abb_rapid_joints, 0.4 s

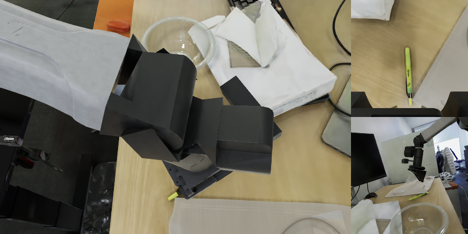R joints -16 136 117 -54 -12 -39, 482 -126 112, 32 13 -94, 42 -91 2, 39. Camera 451 -234 542, 4 45 -89, 100 -7 0
MoveAbsJ [-15.6,136.1,117.0,-54.4,-11.9,-38.8], vmax, fine, tool0;
g_MoveTo 39.4;

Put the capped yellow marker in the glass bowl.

MoveAbsJ [-16.2,142.8,123.3,-59.8,-11.2,-42.1], vmax, fine, tool0;
g_MoveTo 39.5;
